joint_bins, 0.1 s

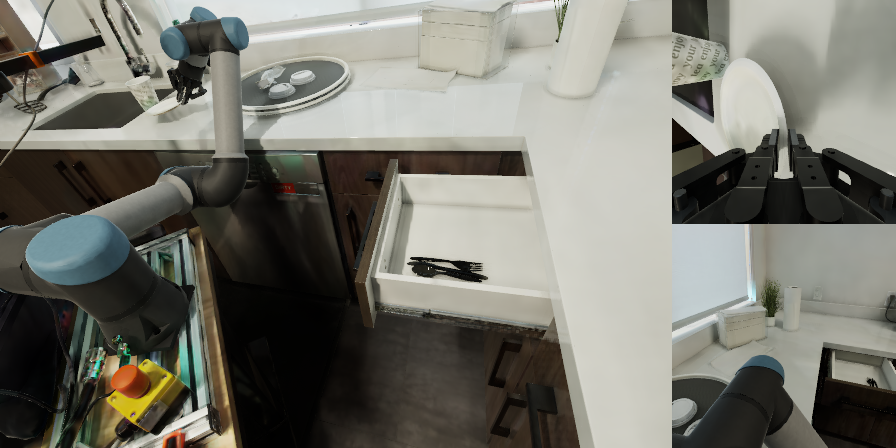R joints -193 20 -74 -34 -48 -3, 770 129 62, 12 66 -74, -14 -73 -67, 8. Camera -351 -446 420, 73 10 -67, -1 -99 -16

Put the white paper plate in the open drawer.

128 126 129 129 128 128 1
